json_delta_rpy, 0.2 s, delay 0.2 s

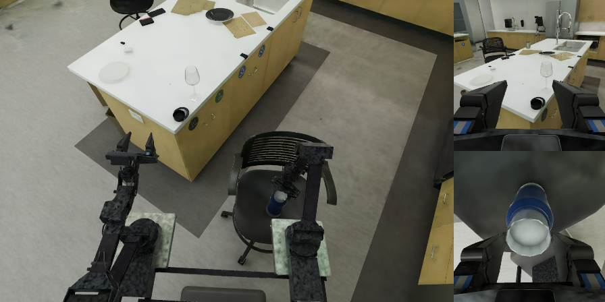R 276 -299 -104, -1 0 -100, -61 -79 1, 65. L 297 296 412, 100 0 6, 0 -100 -5, 69. Camera -177 -20 1112, 51 1 -86, 2 -100 0

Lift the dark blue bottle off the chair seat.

{"right": {"position": {"x": 0.3, "y": 1.2, "z": 25.4}, "rotation": {"roll": 0.0, "pitch": -0.1, "yaw": 1.7}, "grip": 0.35}}
